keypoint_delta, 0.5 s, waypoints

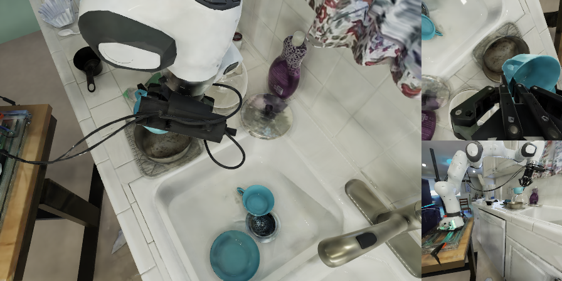R -70 497 315, -21 97 15, -97 -22 12, 4. Camera 896, 0 89 45, 100 0 0

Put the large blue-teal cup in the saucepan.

R490620525490499495500501497
